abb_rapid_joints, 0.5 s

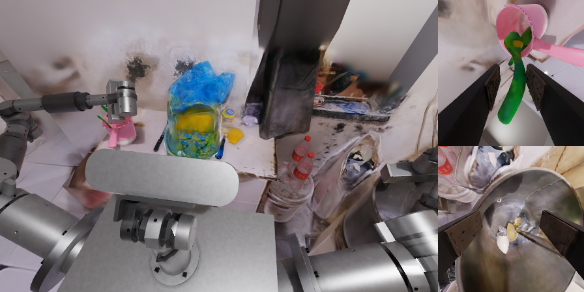R joints 104 -81 -40 -121 9 123 -29, 378 -676 370, 32 -37 -87, -6 -93 37, 78. L joints 22 49 -38 -112 -49 127 -1, 502 482 477, 38 66 -65, -74 -21 -64, 33. Camera -116 -74 982, 68 10 -72, 14 -99 0
T_ROB_R: MoveAbsJ [104.2,-80.6,-39.7,-121.3,9.0,123.2,-29.0], vmax, fine, tool0;
T_ROB_R: g_MoveTo 78.0;
T_ROB_L: MoveAbsJ [21.7,48.6,-37.5,-112.1,-48.5,126.5,-0.5], vmax, fine, tool0;
T_ROB_L: g_MoveTo 33.2;

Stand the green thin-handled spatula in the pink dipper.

T_ROB_L: MoveAbsJ [22.3,53.1,-47.4,-84.7,-56.2,121.3,12.3], vmax, fine, tool0;
T_ROB_L: g_MoveTo 15.7;
